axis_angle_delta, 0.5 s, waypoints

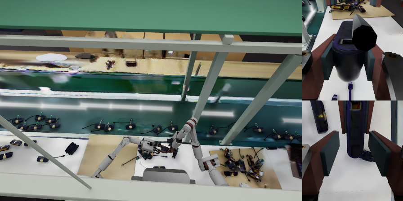R 386 -70 187, 3 23 -97, 100 -9 1, 37. L 392 -45 138, -8 -94 -34, -100 9 0, 28. Camera -102 39 1289, 65 4 -76, 6 -100 0

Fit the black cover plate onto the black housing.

right position: 0.3 -4.6 6.2; rotation: 0.20 -0.94 -0.28 0.9; gripper: 3.8
left position: -0.2 0.0 0.3; rotation: -0.87 0.13 0.47 0.7; gripper: 0.0
